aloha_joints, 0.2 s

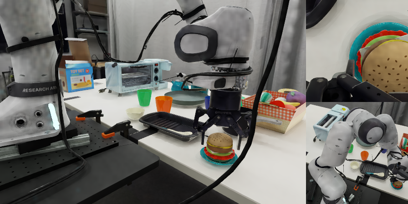R joints -24 30 -23 -131 31 157 77, 321 -398 35, 0 0 -100, 50 -87 0, 88. Camera -133 -615 296, 66 70 -28, 73 -68 0
[-0.426, 0.518, -0.395, -2.295, 0.545, 2.735, 1.352, 1.00]

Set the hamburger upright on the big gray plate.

[-0.426, 0.518, -0.395, -2.295, 0.545, 2.735, 1.351, 0.55]
